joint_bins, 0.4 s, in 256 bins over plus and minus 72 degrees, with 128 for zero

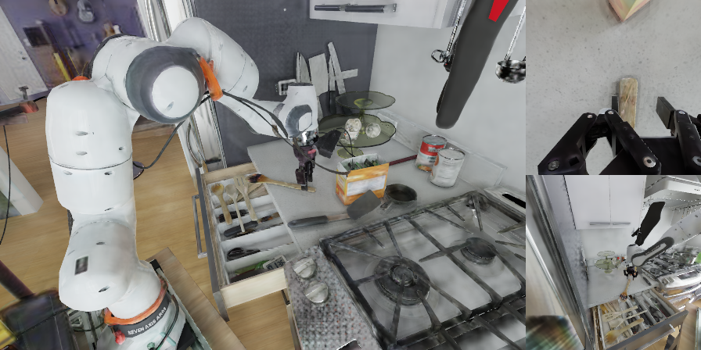R joints -20 18 23 -116 -13 133 -103, 598 10 33, 1 -6 -100, -92 -40 2, 50. Camera 44 -478 590, 49 66 -57, 75 -65 -10

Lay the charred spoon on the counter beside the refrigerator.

129 130 127 127 127 131 128 147
